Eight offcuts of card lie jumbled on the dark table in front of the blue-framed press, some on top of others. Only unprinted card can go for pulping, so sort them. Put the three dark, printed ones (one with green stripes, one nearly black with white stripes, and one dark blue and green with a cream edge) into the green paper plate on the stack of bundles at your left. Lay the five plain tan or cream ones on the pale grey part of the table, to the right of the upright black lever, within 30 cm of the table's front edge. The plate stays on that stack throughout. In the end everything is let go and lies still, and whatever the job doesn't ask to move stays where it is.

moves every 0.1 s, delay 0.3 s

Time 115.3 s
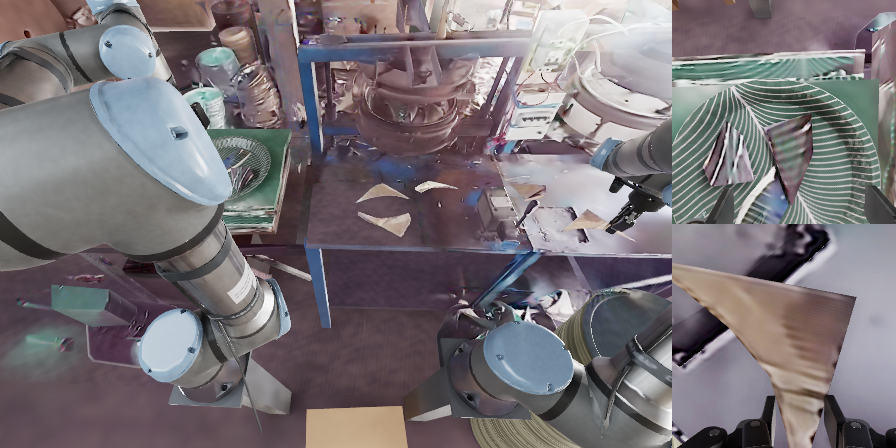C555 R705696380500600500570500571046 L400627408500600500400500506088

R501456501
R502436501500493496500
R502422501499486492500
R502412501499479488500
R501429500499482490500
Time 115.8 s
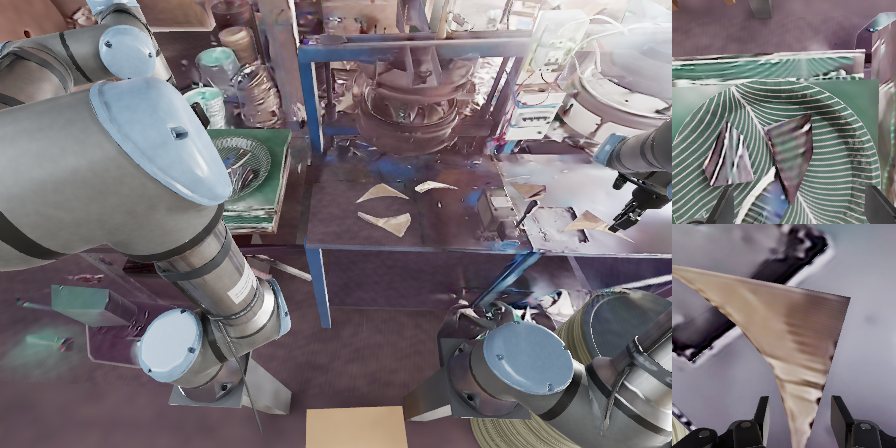C555 R705689380500600500570500572045 L400627408500600500400500506088

R501426500499480488500
R501446500500485491500
R501462500500490494500
R500477500500494496500
R500488500500497498500
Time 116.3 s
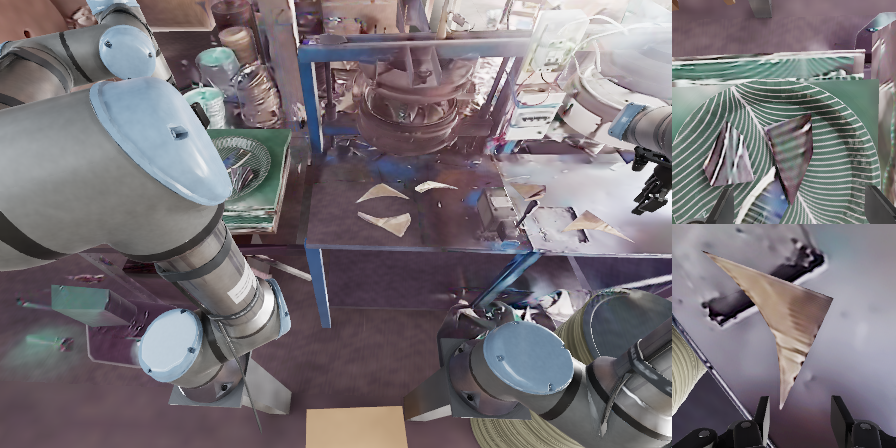C555 R705667380511599500555494583045 L400627408500600500400500506088

R500493500
R500496500
R500497500
hold
hold
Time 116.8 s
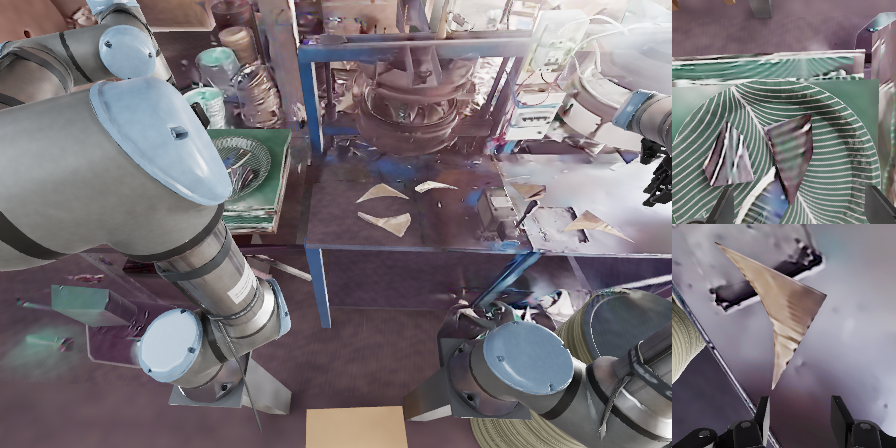C555 R705661381514599500550493586045 L400627408500600500400500506088

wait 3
R495500503500499500500
R480499511499496499500
R458498521498492496500
R431497531496486494500
R404496539495481491500
R381495542494476488500
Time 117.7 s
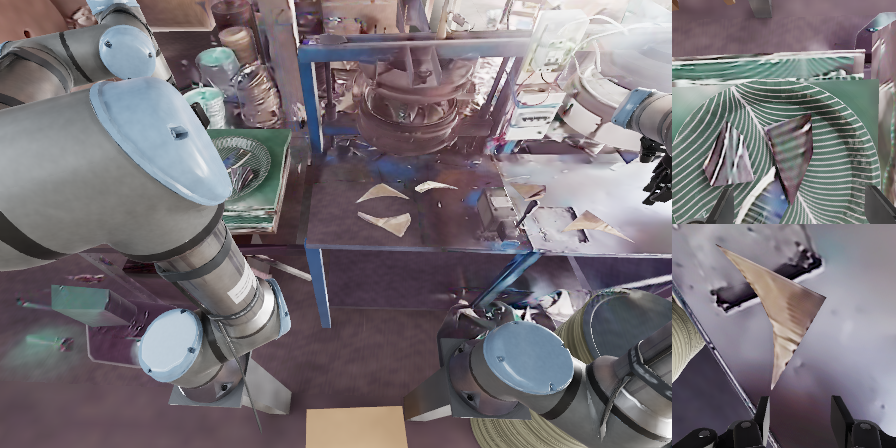C555 R703661382514599500548493587045 L400627408500600500400500506088

R402496532496480490500
R391496528496477488500
R382497521497475486500
R369497516498471484500
R395498509499476487500
